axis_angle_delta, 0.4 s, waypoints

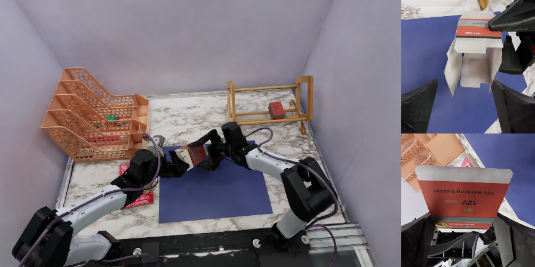R 319 -17 137, 37 75 -54, -58 -27 -77, 83. L 283 53 130, 66 -62 -42, -36 -75 55, 79. Camera -127 -18 934, 56 -2 -83, -7 -100 -2

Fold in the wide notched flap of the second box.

right position: 0.0 0.0 0.1; rotation: 0.57 -0.79 0.20 0.3; gripper: 7.0
left position: 2.6 -0.7 0.1; rotation: -0.64 -0.71 -0.29 4.4; gripper: 5.3
